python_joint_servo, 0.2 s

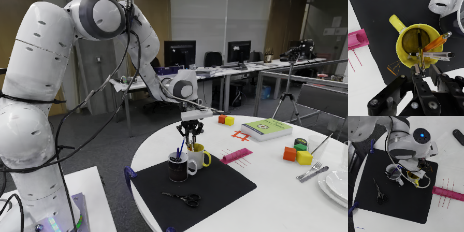R joints 8 26 5 -116 -11 142 -53, 586 123 111, 1 -9 -100, -96 26 -4, 24. Camera 125 -579 576, 44 82 -37, 88 -48 -3
arm.servo_j([0.140, 0.457, 0.094, -2.027, -0.196, 2.477, -0.933])
arm.gripper.move(0.024)

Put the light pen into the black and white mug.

arm.servo_j([0.139, 0.460, 0.093, -2.020, -0.194, 2.472, -0.936])
arm.gripper.move(0.000)
